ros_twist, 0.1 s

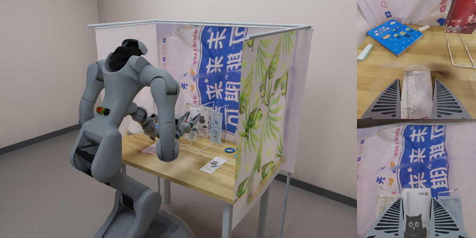R 514 7 255, 95 13 28, 13 -99 0, 68. L 436 241 32, 62 12 -77, 18 -98 0, 82. Camera -992 -1146 915, 72 61 -34, 65 -76 0

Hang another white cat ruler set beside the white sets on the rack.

right_twist: {linear: {x: 0.023, y: 0.002, z: -0.015}, angular: {x: 0.00, y: 0.00, z: 0.00}}
right_gripper: {position: 0.064}
left_twist: {linear: {x: 0.000, y: 0.000, z: 0.000}, angular: {x: 0.00, y: 0.00, z: 0.00}}
left_gripper: {position: 0.082}
